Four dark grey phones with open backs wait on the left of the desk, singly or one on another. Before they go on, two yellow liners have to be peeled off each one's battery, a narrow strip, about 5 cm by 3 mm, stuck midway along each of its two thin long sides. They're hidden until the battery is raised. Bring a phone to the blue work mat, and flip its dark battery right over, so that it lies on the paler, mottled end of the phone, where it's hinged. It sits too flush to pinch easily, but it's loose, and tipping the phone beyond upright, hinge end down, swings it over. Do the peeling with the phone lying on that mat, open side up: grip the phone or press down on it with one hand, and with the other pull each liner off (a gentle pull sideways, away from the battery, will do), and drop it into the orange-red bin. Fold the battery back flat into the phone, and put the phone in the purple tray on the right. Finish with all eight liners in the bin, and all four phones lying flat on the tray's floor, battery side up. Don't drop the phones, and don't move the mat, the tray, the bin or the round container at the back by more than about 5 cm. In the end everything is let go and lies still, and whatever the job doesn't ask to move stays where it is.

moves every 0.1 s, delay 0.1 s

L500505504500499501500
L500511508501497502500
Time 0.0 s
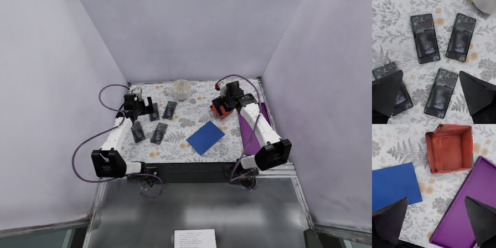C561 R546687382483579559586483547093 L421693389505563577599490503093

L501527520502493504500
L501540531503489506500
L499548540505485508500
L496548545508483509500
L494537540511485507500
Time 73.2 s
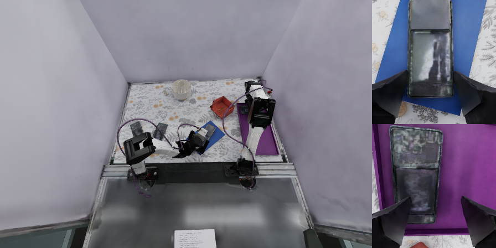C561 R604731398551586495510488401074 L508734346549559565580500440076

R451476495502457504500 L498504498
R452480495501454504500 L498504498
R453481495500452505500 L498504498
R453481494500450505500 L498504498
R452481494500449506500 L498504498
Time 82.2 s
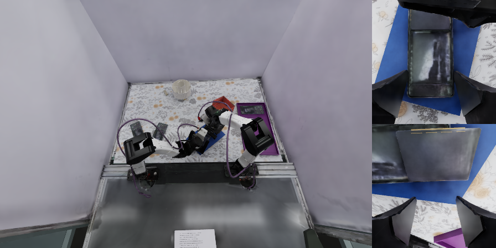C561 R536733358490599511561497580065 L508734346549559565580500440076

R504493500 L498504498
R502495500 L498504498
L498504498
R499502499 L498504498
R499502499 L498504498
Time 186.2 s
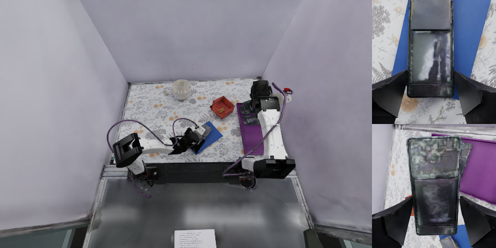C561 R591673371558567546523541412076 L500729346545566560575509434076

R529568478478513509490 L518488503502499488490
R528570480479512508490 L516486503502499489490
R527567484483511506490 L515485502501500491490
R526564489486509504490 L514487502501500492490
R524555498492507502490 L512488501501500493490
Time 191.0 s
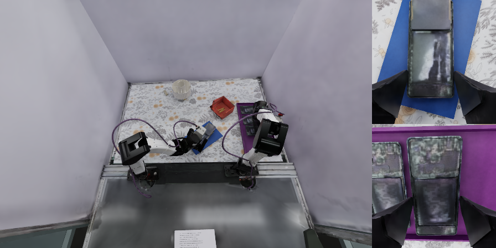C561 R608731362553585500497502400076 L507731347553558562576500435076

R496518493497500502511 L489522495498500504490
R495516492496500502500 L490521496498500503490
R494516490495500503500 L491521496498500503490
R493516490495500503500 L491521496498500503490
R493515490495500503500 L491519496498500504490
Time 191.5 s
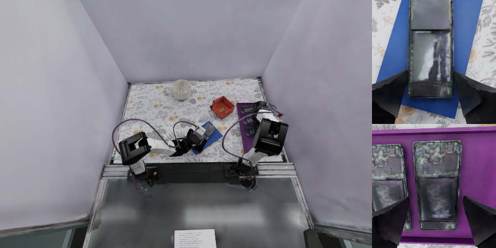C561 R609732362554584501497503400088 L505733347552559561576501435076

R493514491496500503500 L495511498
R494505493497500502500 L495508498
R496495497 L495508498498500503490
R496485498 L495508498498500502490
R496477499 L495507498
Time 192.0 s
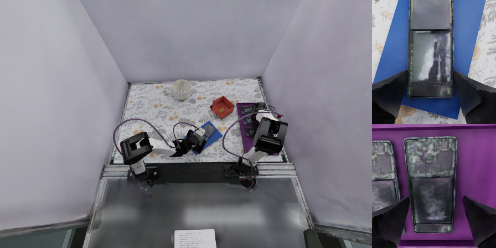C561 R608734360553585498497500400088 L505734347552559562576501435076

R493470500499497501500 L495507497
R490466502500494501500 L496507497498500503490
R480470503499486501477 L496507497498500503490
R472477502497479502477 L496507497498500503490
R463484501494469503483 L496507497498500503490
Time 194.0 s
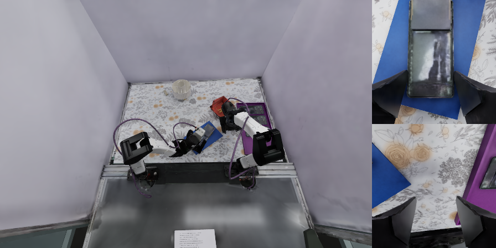C561 R558725360512596527598484515065 L505734347553559562576501435076

R449493501491452506500 L496506498
R450493500491455506500 L496506498
R455498499492461506500 L496506498
R460502497493467506500 L496506498
R469510495495476506500 L496506498
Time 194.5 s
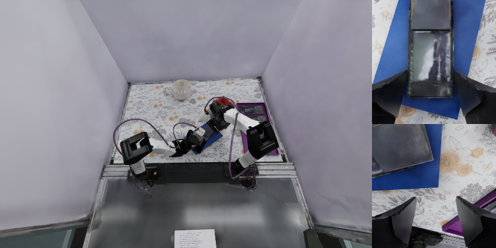C561 R541726361497598518578490562065 L505734347553559562576501435076

R474515496497483506500 L495506498
R478516499499490506500 L495506499
R481519500499493505500 L496506498
R484516501499495505500 L496506498
R484512503500496505500 L496506498
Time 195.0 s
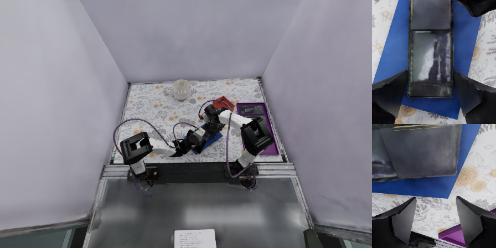C561 R536732360495599514568493573065 L505734347553559562576501435076

R486506503500496505500 L496506498
R487503502500496505500 L496506498
R489501500499497505500 L496506498
R489500499499497504500 L495506498
R490499499499497504500 L496506498
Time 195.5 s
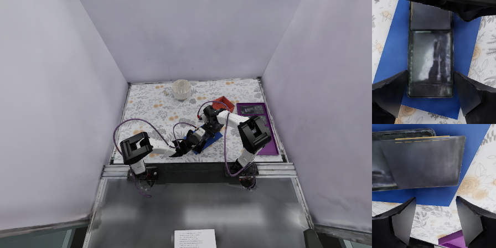C561 R535735361494599514567493574065 L505734347553559562576501435076

R490499498499497504500 L496506498
R491499499499497504500 L496506498
R494499500500498503500 L496506498
R496499501 L496506498
R498499501 L496506498
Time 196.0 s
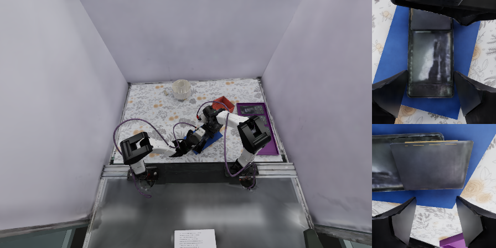C561 R532735360491599513566496575065 L505734347553559562576501435076

R499499501 L496506498
L496506498
L496506498
L495506499
L495506498
L496506498
L496506498
L496506498
L496506498
L496506498
R499499501 L496506498
R498499502 L496506498
R495499503 L496506498
R493499504 L496506498
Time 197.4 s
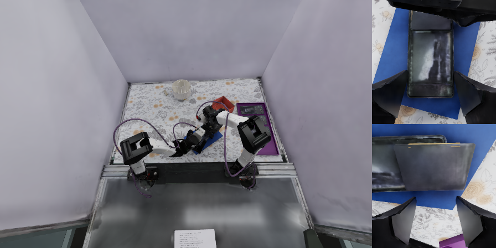C561 R532735360490599513565497576065 L505734347553559562576501435076

R491498506 L496506498
R490499507 L496506498
R492501506 L496506498
R494501505 L496506498
R497501503498503500500 L496506498
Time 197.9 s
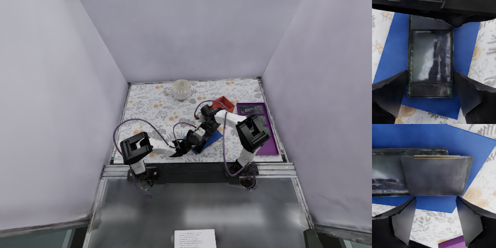C561 R529735362489598514564496577065 L505734347553559562576501435076

R498501502499503500500 L496506498
R498501502 L496506498
R498501503 L496506498
R498501503 L496506498
R498501502 L496506498
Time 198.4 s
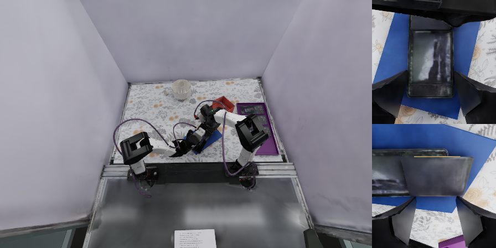C561 R529735362490599513564496576065 L505734347553559562576501435076

R498501502 L496506498
R499501502 L496506498
R499501502 L496506498
R499501502 L496506498
R499501502 L496506498
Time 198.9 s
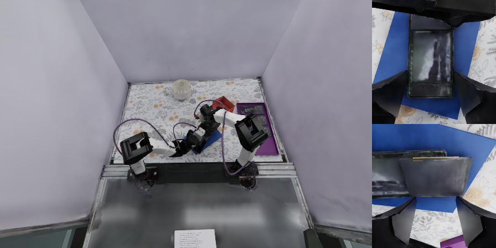C561 R529735362490599513566497575065 L505734347552559562576501435076

R499501502 L496506498
R499501502 L496506498
R499501502 L496506498
R499501502 L496506498
L496506498
L496506498
R499501502500500500494 L496506498
R499501502500500500494 L496506497
R498501502500499500489 L496506497
R498501503501499501492 L496506497
R497501502501499501494 L496506497
R497500503 L496506497
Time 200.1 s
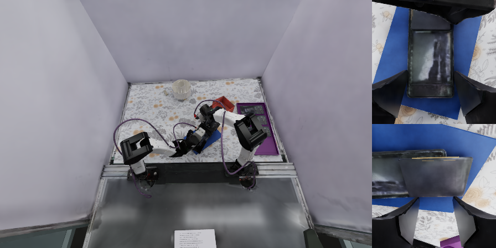C561 R529735362491599512566497575054 L505734347552558562576501435076

R497500503501499501493 L496506497
R497500503501500501493 L496506497
R497500503501500501494 L497506497
R497500503 L497505497
R497500502 L497505498
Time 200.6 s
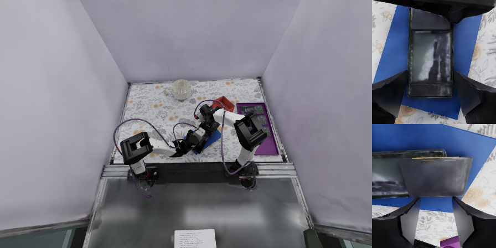C561 R529735362492599512566497575052 L505734347552558562576501435076

R497500502 L497505498
R497500503501500501504 L497505498
R497500503 L498504497
R497500503 L498505497
R497500502 L498505497
R497500502 L497505498
R497500502 L497504498
R497500502 L497504498
R498500502 L498505497
R499500501501502501500 L498505497
R502500499501507501500 L498504497
R505500497501511501500 L497504498
R510500494502517501500 L497505498
R514500490501521502500 L497505498
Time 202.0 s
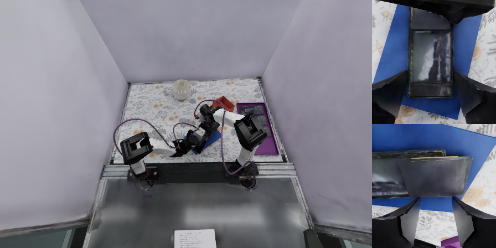C561 R529735362492599512568496574052 L505734347552558562576501435076

R518500486501521501500 L498505497
R521501483499519501500 L498504497
R521500483498513499507 L497505498
R522500482497509498500 L497505498
R521500482496506496500 L497504498
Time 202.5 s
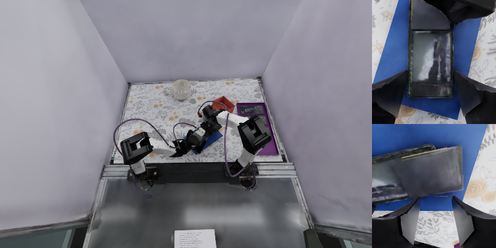C561 R530735362489598518579497561052 L505734347552558562576501435076

R520500482495504496500 L498504497
R519500482495504495500 L498505497
R519500482494503495500 L498505497
R519501482494503495500 L497505498
R519500482494503495500 L497504498
R518500483495503495500 L497504498
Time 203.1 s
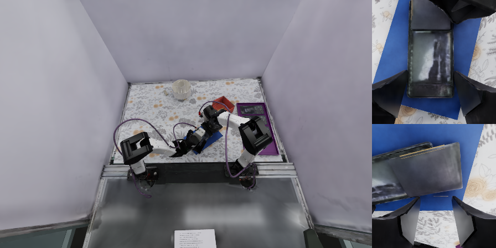C561 R531735361489598519580498560052 L505734347552558562576501435076

R513499487496502496500 L498504497
R506498492497501498500 L498505497
R502498496 L498505497
R501499498 L497504498
L497504498
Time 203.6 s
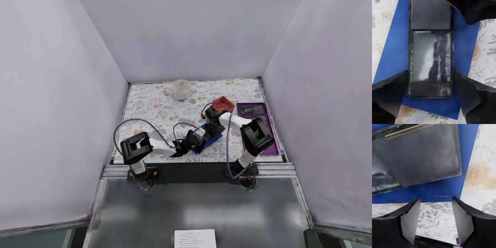C561 R535735357493599515581497558052 L505734347552558562576501435076

R498499502 L497505498
R498499502 L498505497
R498499502 L498504497
R498499502 L498504497
R498499502 L497505498
R498499502 L497505498
R498499502 L497504498
R498499502 L498504497
R499496502 L498505497
R499492503 L498505497
R501482505 L497504498
R502473507 L497504498
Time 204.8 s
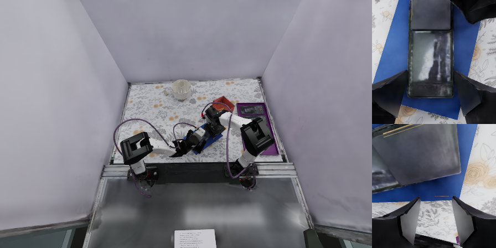C561 R536734357493599515582497557052 L505734347552558562576501435076

R507463515501501500500 L497505498
R510457522500501500500 L497505497
R516456536499503500500 L498504497
R519458545497503500500 L498504497
R522470553495504499500 L497505497
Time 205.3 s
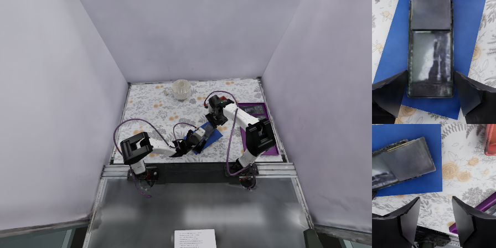C561 R538718369491597521586496551052 L505734347552558562576501435076

R522481556493504499500 L497505498
R522494558493504500500 L497505498
R521502561494504501500 L498504497
R518512553494503501500 L498504497
R515519546495502501500 L498505497
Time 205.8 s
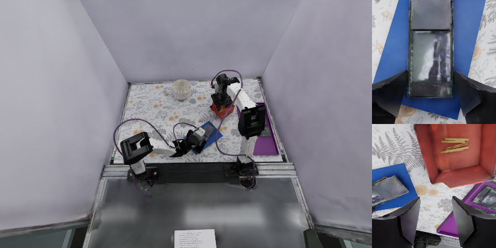C561 R547709398493597522592498540052 L505734347552558562576501435076

R509524529495499501500 L497505498
R505525518495498501500 L497505498
R501522509496497500500 L498504497
R500518507497496500500 L498505497
R499513504498496500500 L498504497
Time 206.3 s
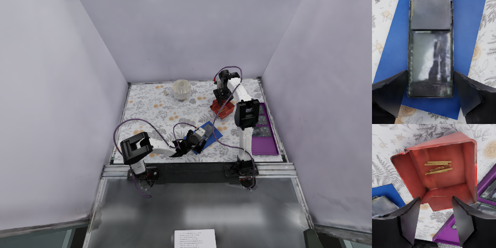C561 R551716409493598519593500536052 L505734347552558562576501435076

R499510504499496500500 L497504498
R499507503500497500500 L497504497
R499507503500497500500 L498505497
R499507503500497500500 L498504497
R499507503500497500500 L497505498
R499507503 L497504498
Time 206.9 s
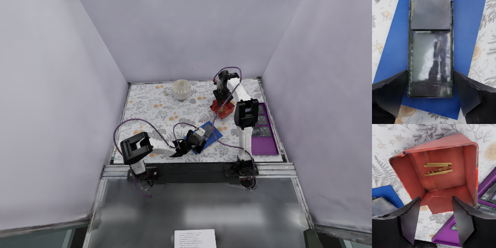C561 R551717410493598518593500537052 L505734347552558562576501435076

R499507501 L498504497
R499505501 L498505497
R499503500 L498504497
L497505498
L497504497
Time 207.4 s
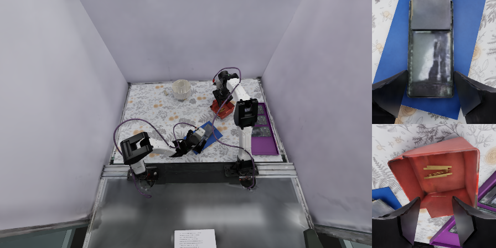C561 R551719410492598518592500539052 L505734347552558562576501435076

L497505497
L498504497
L498504497
L497505497
R500500499499500500514 L497504498
R499500499499500500512 L497505498
R500500499499500500509 L497504497
L498505497
R500498499 L498505497
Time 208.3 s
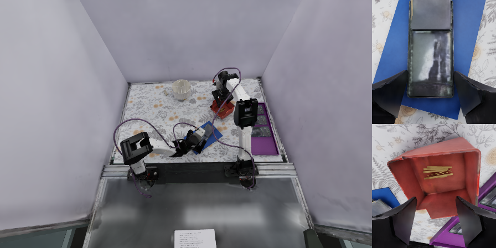C561 R551720410492598518592500539064 L505734347552558562576501435076

R500498499 L497505497
R500498500 L497505498
R500498500 L497504498
R500498500 L497505497
R500498500 L498504497
R500498501 L498504497
R500498501 L497504497
R499498501 L498504497
L498505497
L497505498
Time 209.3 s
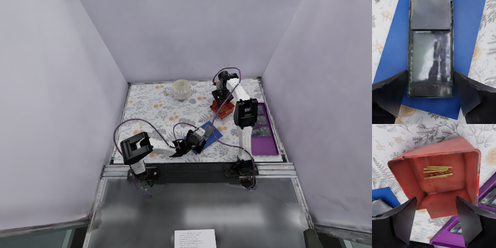C561 R551719410492598518592500539064 L505734347552558562576501435076

L497505498
L497504498
L498504497
L498504497
L498504497
L498505497
L497505498
R500497500 L497504498
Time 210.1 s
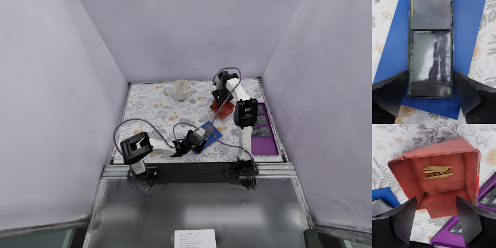C561 R551719410492598518592500539064 L505734347552558562576501435076

R500494500 L497504498
R499486499 L498505497
R497482497 L497505497
R487480488499496500500 L497504497
R477482478497492499500 L497505498
R460487463496486498500 L497505497
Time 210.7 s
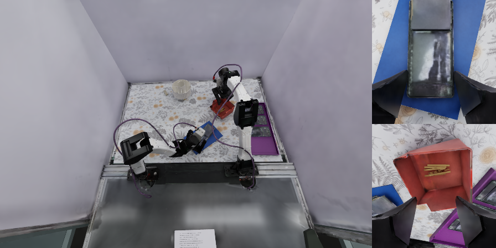C561 R550714411492598519592500540064 L505734347552558562576501435076

R445487453497480497500 L497504497
R438494446498477497506 L497504497
R438502447499477497506 L497505498
R443518453500479497500 L497505497
R447531460501482497500 L497504497
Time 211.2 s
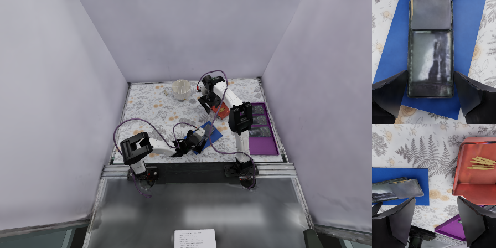C561 R527713392490599510579502562069 L505734347552558562576501435076

R456537470502486498500 L497505497
R463536478504489499500 L497504497
R476532489505494500500 L497504497
R487531494505498500500 L497505497
R497527497505501500500 L497504497
